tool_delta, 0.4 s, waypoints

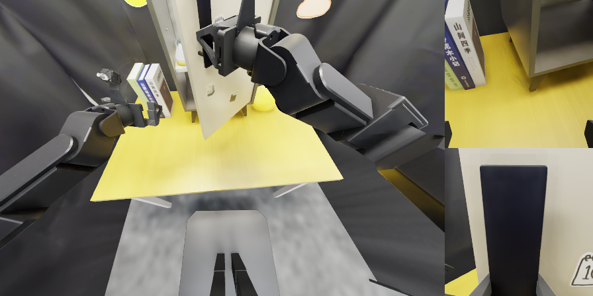R -33 99 329, -76 -1 65, 65 0 76, 28. L -259 284 331, 11 46 88, 99 1 -13, 99. Base. Camera 601, -1 86 51, 100 1 0

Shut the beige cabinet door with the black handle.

R500499543490500500472 L479472480497503501501 B500500500
